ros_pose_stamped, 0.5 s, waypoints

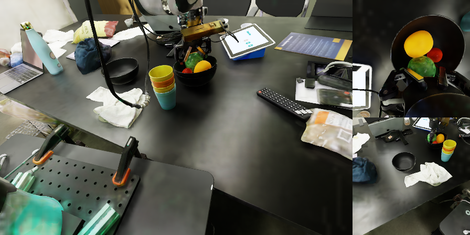R 682 -102 48, 1 0 -100, -58 82 -1, 78. Camera 43 -297 425, 63 32 -71, 33 -94 -13
pose: {position: {x: 0.6819, y: -0.1020, z: 0.0476}, orientation: {x: -0.304, y: 0.953, z: -0.004, w: 0.004}}
gripper: {position: 0.0784}

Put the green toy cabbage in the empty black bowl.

pose: {position: {x: 0.6626, y: -0.0430, z: 0.1843}, orientation: {x: -0.303, y: 0.953, z: 0.000, w: 0.000}}
gripper: {position: 0.0381}
